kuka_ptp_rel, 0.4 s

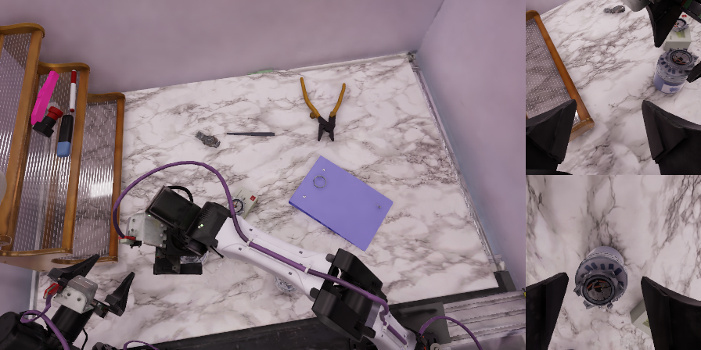R joints 58 127 111 -45 -16 -28, 247 155 88, 0 53 -85, 100 0 0, 85. L joints 45 17 15 -30 68 38, 199 296 142, 88 -43 -20, -46 -88 -14, 78. Camera 74 -24 891, 39 -1 -92, -6 -100 -1

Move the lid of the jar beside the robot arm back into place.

R: PTP_REL {A1 -0.02, A2 0.12, A3 0.11, A4 -0.15, A5 0.08, A6 -0.05}
R: GRIP(85.3)
L: GRIP(78.2)
